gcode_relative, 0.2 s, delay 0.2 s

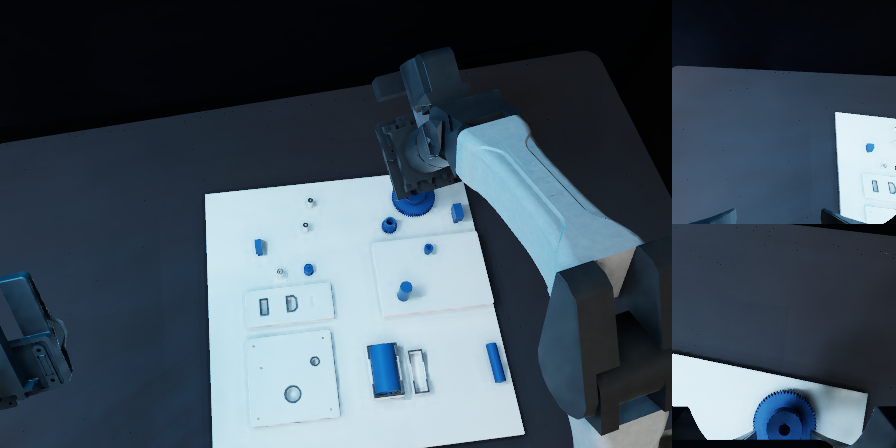R 505 -206 46, 42 4 -91, 9 -100 0, 46. L 339 247 244, 77 -1 -64, 0 -100 1, 73. Camera 152 -4 769, 41 -10 -91, -23 -97 0

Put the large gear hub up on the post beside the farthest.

T1 G91 G1 X1.2 Y0.5 Z-4.6 A0.0 B0.0 C0.0 S45.8
